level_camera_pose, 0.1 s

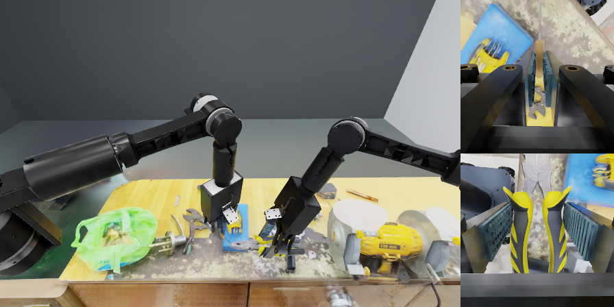R 96 540 340, -34 94 -2, -9 -1 100, 51. L -33 536 380, -7 99 9, -76 0 -65, 7. Base. Camera 653, 0 58 82, 100 0 0
R524635335466594498491499600051 L492634345493599509424500435007 B500500500

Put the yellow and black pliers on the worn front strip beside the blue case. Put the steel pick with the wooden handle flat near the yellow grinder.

R524635335466594497491499600008 L492634345493599509424500435000
